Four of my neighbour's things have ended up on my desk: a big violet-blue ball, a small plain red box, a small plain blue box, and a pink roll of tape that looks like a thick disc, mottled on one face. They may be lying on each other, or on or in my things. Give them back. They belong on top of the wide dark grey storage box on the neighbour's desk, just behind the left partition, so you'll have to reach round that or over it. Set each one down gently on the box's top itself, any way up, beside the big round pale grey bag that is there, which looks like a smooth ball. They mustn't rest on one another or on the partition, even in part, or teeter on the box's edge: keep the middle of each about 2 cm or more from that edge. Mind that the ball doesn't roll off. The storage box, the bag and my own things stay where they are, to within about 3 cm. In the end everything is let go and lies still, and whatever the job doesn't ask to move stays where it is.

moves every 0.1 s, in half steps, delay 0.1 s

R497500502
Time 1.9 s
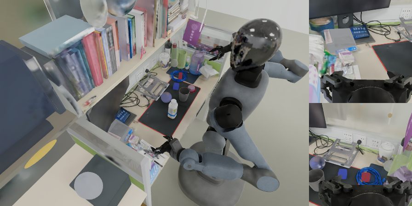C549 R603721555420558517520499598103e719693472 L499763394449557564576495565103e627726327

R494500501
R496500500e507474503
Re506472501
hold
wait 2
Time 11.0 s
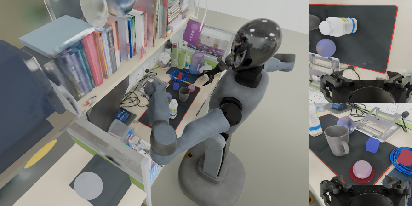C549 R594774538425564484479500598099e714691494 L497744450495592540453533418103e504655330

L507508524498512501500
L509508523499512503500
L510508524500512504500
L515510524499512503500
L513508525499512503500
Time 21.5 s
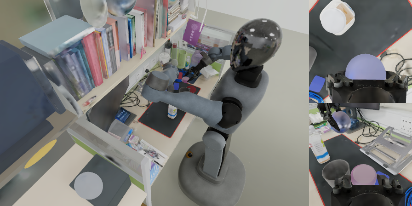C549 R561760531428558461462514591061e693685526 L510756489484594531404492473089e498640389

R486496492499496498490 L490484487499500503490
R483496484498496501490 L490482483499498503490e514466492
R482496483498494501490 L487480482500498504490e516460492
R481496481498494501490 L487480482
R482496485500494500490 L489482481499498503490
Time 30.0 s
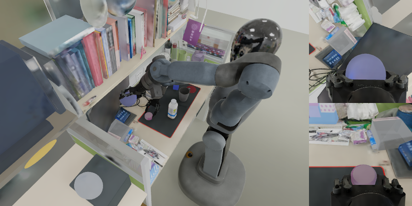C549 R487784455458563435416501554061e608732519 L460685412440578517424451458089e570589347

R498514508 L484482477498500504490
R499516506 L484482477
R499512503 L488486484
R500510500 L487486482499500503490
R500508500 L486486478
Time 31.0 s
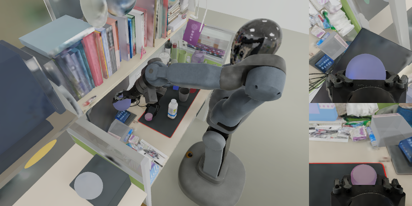C549 R487787456458563435416500554061e608732518 L453680401438577516425447460089e574589345

R500508500 L488488484
R500506500 L487488482499500503490
R501506502 L486486481
R499508503 L484484477499502503490
R499510503 L483484475
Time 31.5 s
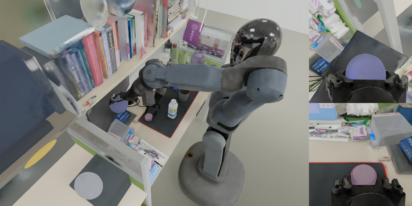C549 R487788456458563435416500554061e608732518 L450677396437576515425445462089e574590344

R500508500 L484486474498500504490
R500506500 L484486477
R500506500 L484486477498502501490
R500506500 L487488482
R500504500502500499526 L487488482499500503490
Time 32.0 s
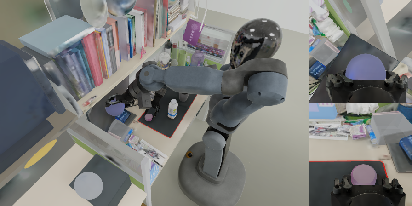C549 R487789456458563435416500554061e608732518 L447675390436576514426444464089e574591342

R500502500502500499526 L486488481497502502490
R498502501500500500522 L484488474
R501502502500500500507 L482486474
L484488474498502501490
L483486475
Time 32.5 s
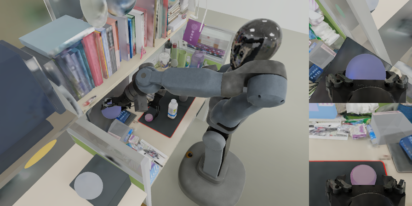C549 R487789456458564435416500554086e608732518 L444673384436576514425443466089e573591341

L483488475497502502490
L487490482
L489492481
L485494476498502501490
L483492473497502502490
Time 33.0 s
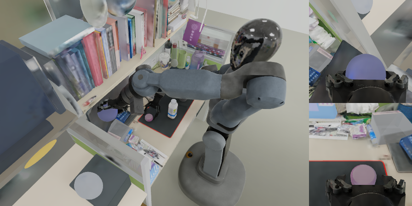C549 R487789456458564435416500554086e608732518 L441672379436575513425442469089e572592340

L484490474
L484492474497502499490
L483492473496502500490
L483492473
L487494480497502499490
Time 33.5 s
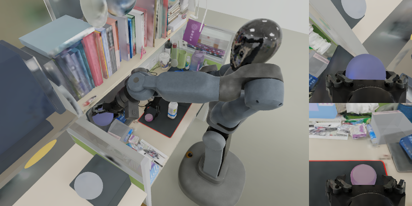C549 R487789456458564435416500554086e608732518 L437670372436575512425440472089e571592339

R500498500 L487496480
R500496500 L483494475497502499490
R501492502 L483498473496504500490
R499492503 L483496473496504500490
R499490503 L486498473
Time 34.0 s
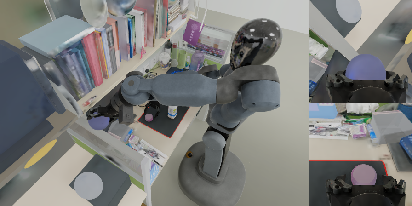C549 R487789457458564435416500554086e608732518 L434671367437577512423441476089e568593338

R499488503 L482496471497502499490
R499488503 L483498473496502498490
R497490502 L486496478
R498488504 L487500480497504499490
R498484504 L485504476496506498490
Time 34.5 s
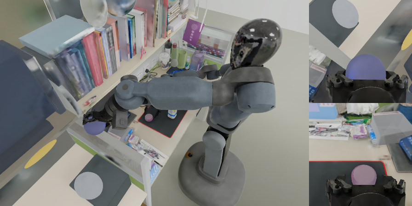C549 R487787457459564435416501554086e609732519 L431671361439578512422441480089e565594337

R500482504 L483506473496504498490
R500480504 L482504474496504498490
R500482504 L484506474498504497490
R498482504 L482506474498504497490
R499482503 L482506474496504498490
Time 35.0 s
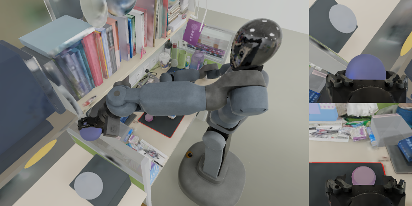C549 R488784458459564435416501554086e609731520 L427673355442580513419444485089e560595336

R498484504 L487502480
R498484504 L488508484498504497490
R500484504e500488512 L486516485500508496490
R500484504e501488513 L483518484500508496490
R499486506 L485516483500506496490
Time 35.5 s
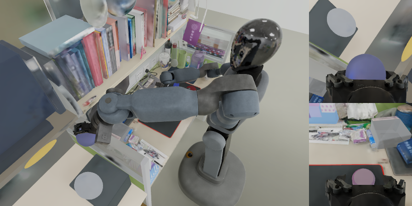C549 R488781459458564435416501554086e610729522 L424677351446583515416447490089e554598334

R499486503 L485516483500506496490
R500486504 L485518483499506494490
R502484503 L482518483499506494490
R499486503 L485510488
R498490501 L488510491501504497490
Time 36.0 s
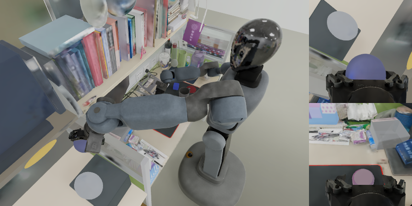C549 R489779459458564435416501554086e610728523 L421683347451585517413451494089e547602333

R498494501 L490518495501508497490
R498494501 L489524493501508494490
R497494499 L490524495501506494490
R496496500 L487520494500506496490
R498496501 L490522495501508494490
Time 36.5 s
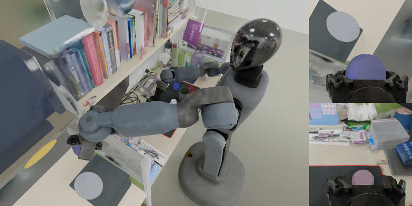C549 R489778460458564435416500554086e610728523 L419689346457588522410456500089e541605331

L487522494501508494490
L489514493
Re498490508 L491512496501504497490
Re498490508 L494518499501506494490
R499504503 L493526497501506494490
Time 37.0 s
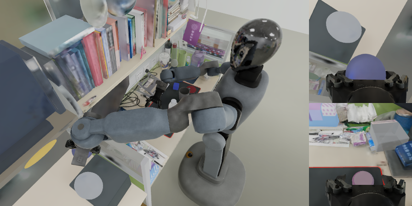C549 R489777459458564435416501554086e610727524 L418695345463589525408461504089e534610331

L492524498500506496490
L493524497500506496490
L493524497501508494490
L492526495501508494490
L491516496
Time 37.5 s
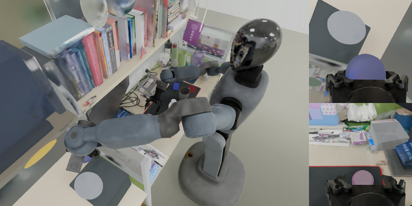C549 R489778459458564435416501554086e610727524 L417703345469591528407465510089e528615331

L494516499500504496490
L497520502498506492490
L496526500498506492490
Re499490510 L496524500499508494490
Re499490510 L497526499499508494490
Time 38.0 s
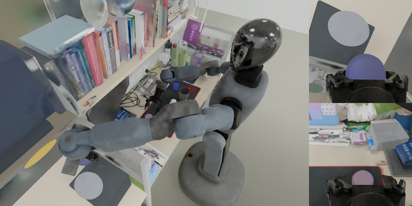C549 R489778459458563435416501554086e610726524 L417709345477593528405471516089e522620332

R502502503 L496526500499506494490
L496524500499506494490
L497514499500504496490
L498514504497504495490
L500518507496506493490
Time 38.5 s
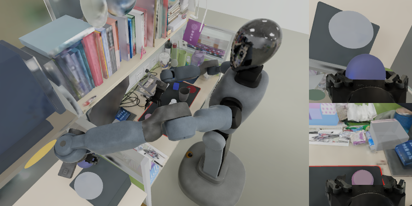C549 R489778460458564435416501554086e609726525 L417715345484595528405477521089e516625335

L501524509496508493490
L499524506496508493490
L500524507496508493490
L500522507496508493490e481524507
L501522509496506493490e483524506
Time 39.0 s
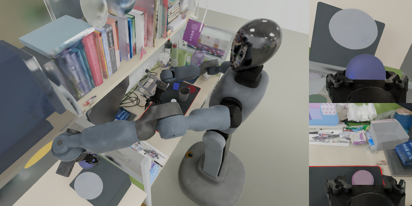C549 R489778459458564435416501554086e609725525 L418722347493597525405486529089e510630338

Re498490508 L501522509499504494490
Re498488508 L504524507499506494490
L504524507497506495490
L505524509497506495490
L506522513497506495490
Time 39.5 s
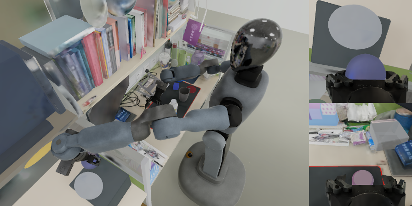C549 R489778460458564435416500554086e609724526 L420729349500597523406492533089e506635341

L505524511497506495490
L505524511497506495490
L502516508497504495490
L505516504
L504518502
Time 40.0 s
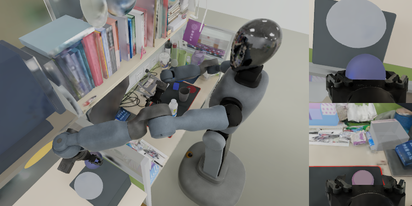C549 R489778459458564435416501554086e609724526 L421735351504598521407496537089e504638343

L511522503499502498490
L512520500e501510490
L509518499499502498490e500512488
Re498490508 L506516506
Re498488508 L506514506501502497490
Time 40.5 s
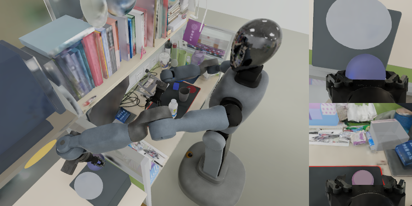C549 R489778459458563435416501555086e609724526 L423740351506598521408497538089e504639342

L507514503
L503512501
L503510501
L506510501
L504508500
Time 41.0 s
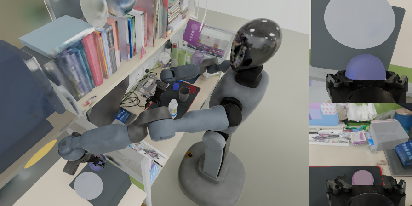C549 R489778459458564435416501554086e609723527 L425743351507598521408499539089e503640342

L503506501499502498490
L503506498
L502506499e503504486
L503506501e505504485
L505508504
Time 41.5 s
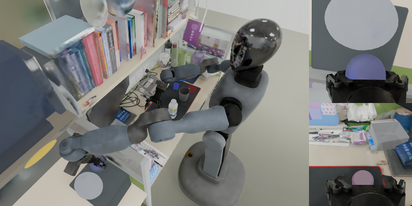C549 R489778459458564435416501554086e609722527 L426745351508598520408500539089e503641341

L504506502
L503506501
Re498490508 L503508498
Re498488508 L503508498
L503504498
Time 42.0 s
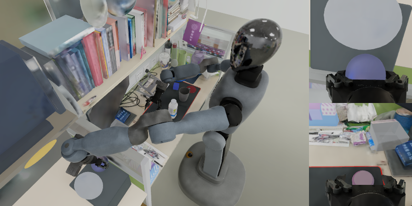C549 R489778460458564435416500554086e609722528 L427748351508598520408499539089e504641340

hold
hold
hold
R504486514499504503500
R509474530499508506500
R516458549498512508500
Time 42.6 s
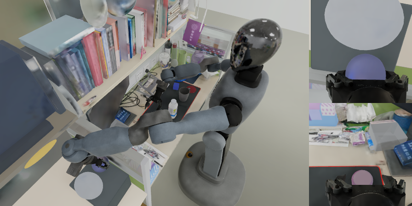C549 R489775463455563436418499557086e613720530 L427748351508598520408500539089e504641340

R521446557496516509500
R528440569495522508500
R538442573495526508500
R533466550497520507486
R524486523497512502486
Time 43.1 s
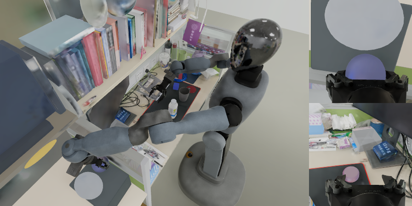C549 R496763481439557445431495572082e630718535 L427748351508598520408500539089e504641340

R519494512496508500490
R516494523498508501500
R517496525498510501500
R516494523498510501500
R517496520497510499500
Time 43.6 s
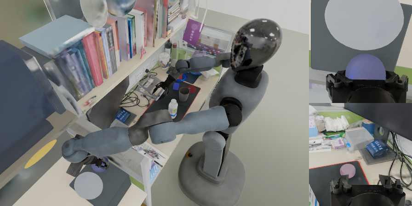C549 R501762486434556449437497578072e640717536 L427748351508598520408499539089e504641340

R512496516497508499500
R514498515498506501500
R517498520498508501500
R519500523498510501500e530482507
R518498522498510501500e530480507
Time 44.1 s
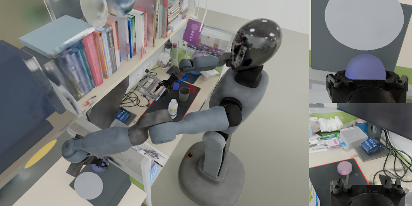C549 R504761492430554454444498583072e647715536 L427748351508598520408499539089e504641340

R519502519497508499500
R519500519497508499500
R519500523498510501500
R514498515498508501500
R513502513497508499500
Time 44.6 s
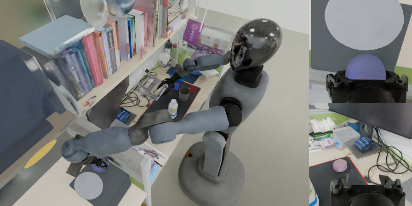C549 R509761497426553459450499587072e654712537 L427748351508598520408499539089e504641340

R514500519498510501500
R517502525498510501500
R518500522497510502500
R518500522497510502500
R520504521497510499500
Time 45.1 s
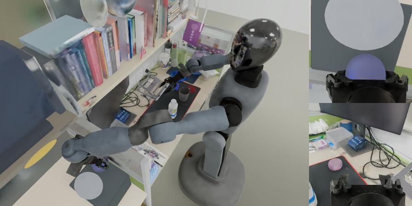C549 R513761503422552464459500591072e661709536 L427748351508598520408499539089e504641340

R516502523497510499500
R511500514498506501500
R511502514498508501500
R514504519496510500500
R518504522496512500500
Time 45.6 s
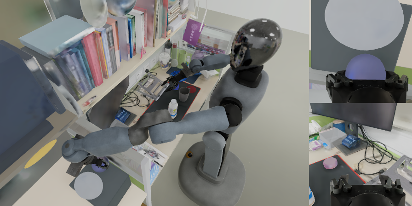C549 R516762508419550469466503594072e666706536 L427748351508598520408499539089e504641340

R517504525497512502500
R519504519496510500500
R518506522496512500500
R512502516497508502500
R516504514496508500500
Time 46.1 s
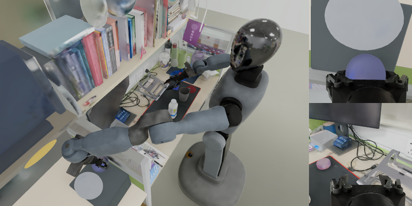C549 R521763513416548476475505597072e672702535 L427748351508598520408499539089e504641340

R519500519496510500500
R523500519494510499500
R521500520494510499500
R521500520496510500500
R521502520496512500500
